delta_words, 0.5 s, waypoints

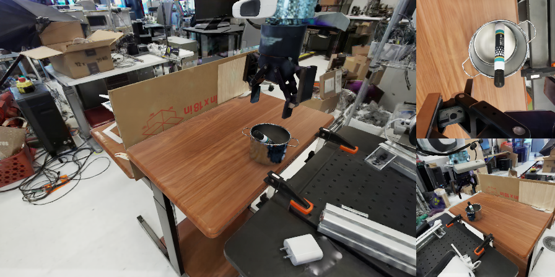R 127 204 394, 0 100 0, 56 0 -83, 85. Camera 347, -1 58 82, 100 2 0

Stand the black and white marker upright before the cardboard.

R right 6 down 26 away 5 cw 5 close 46
